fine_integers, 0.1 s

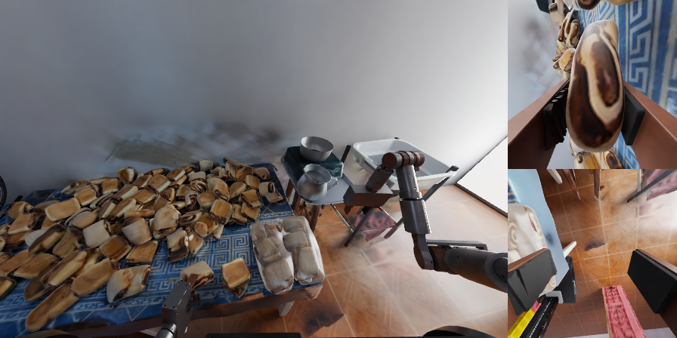R 590 -457 213, 4 0 -100, -3 -100 0, 72. L 354 223 100, 89 -12 -44, -43 6 -90, 35. Base. Camera 150 -1 814, 77 -1 -63, -1 -100 0
58977,-45700,21335,31382,-467,645,7200,35443,22318,10001,-14444,16553,-10289,3537,0,0,0

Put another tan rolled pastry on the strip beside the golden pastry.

58978,-45685,21328,31389,-454,635,7200,34626,21682,8169,-14190,16723,-10566,3253,0,0,0
